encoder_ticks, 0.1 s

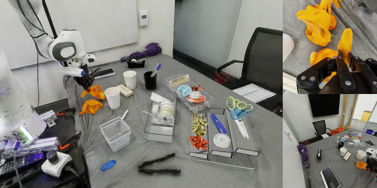R joints 11 1 17 -165 -1 166 -15, 306 168 93, 0 0 -100, -68 73 0, 14. Camera 257 -728 606, 33 76 -56, 89 -44 -6
2171,2056,2246,170,2038,3934,1874,14

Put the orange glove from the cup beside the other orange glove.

2175,2073,2248,175,2013,3946,1906,0
